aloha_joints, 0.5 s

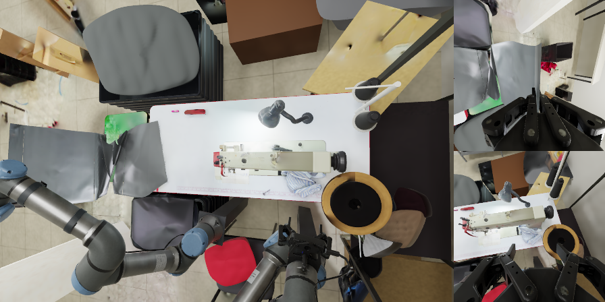R joints 60 -144 114 -85 -76 -27, 266 -191 415, 47 -1 -88, -2 -100 0, 87. L joints 148 -66 42 -92 -70 -127, 205 1000 521, -7 52 -85, -11 84 53, 5. Camera 484 -134 1175, -3 29 -96, 14 -95 -29
[2.576, -1.147, 0.739, -1.603, -1.219, -2.208, 0.05, 1.042, -2.513, 1.994, -1.487, -1.326, -0.474, 1.00]

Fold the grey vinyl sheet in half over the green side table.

[2.502, -1.371, 1.203, -1.648, -1.345, -2.328, 0.00, 1.042, -2.513, 1.994, -1.487, -1.326, -0.474, 1.00]
